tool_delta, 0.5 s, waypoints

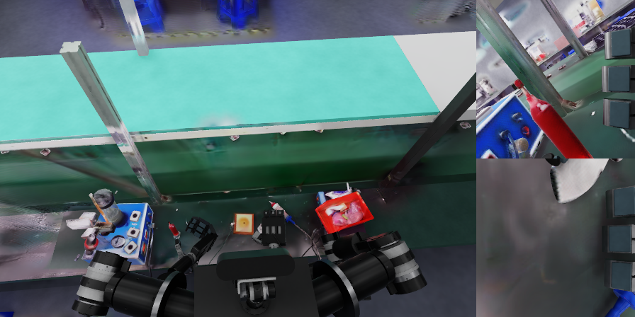R 125 1368 473, 9 100 0, -66 5 -75, 50, tips -110 -62 133, -114 -118 133, -90 -138 135, -66 -156 128. L -266 1291 427, -83 1 56, 56 0 83, 56, tips -111 61 134, -117 124 136, -93 143 134, -69 162 127. Camera 1380, -1 84 55, 100 1 0

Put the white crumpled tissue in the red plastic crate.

R498500502500500499492t501498499i506507498m505506497r504505498 L500500500500500500499t500500500i500500500m500500500r500500500
